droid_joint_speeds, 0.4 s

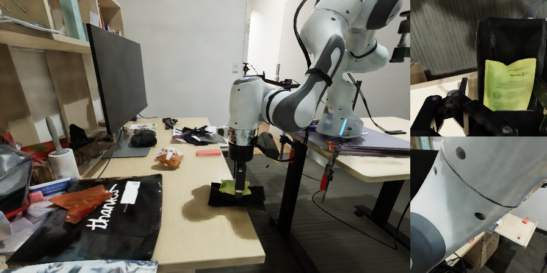R joints 50 50 -22 -102 29 146 27, 563 304 21, 0 -1 -100, 27 96 -1, 87. Camera 740 813 397, -12 -93 -35, -99 13 0

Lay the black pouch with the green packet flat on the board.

[-0.01, 0.00, 0.01, 0.00, 0.01, 0.00, -0.01, 0.46]
